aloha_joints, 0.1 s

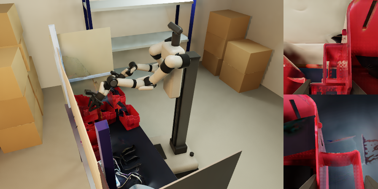R joints 30 30 15 -143 20 56 -10, 472 -251 148, 76 15 -63, 19 -98 0, 40. L joints -7 -32 4 -98 -36 61 4, 682 154 244, 73 25 -64, 23 -97 -11, 31. Torso joints 684. Base. Camera 627 1319 1124, -21 -80 -56, -97 26 0
[-0.119, -0.559, 0.077, -1.710, -0.625, 1.057, 0.061, 0.35, 0.528, 0.529, 0.270, -2.498, 0.354, 0.970, -0.179, 0.44, 0.684, 0.000, 0.000, 0.000]

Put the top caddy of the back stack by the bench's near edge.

[-0.103, -0.556, 0.096, -1.730, -0.603, 1.044, 0.032, 0.00, 0.522, 0.562, 0.266, -2.498, 0.410, 0.952, -0.141, 0.00, 0.684, 0.000, 0.000, 0.000]
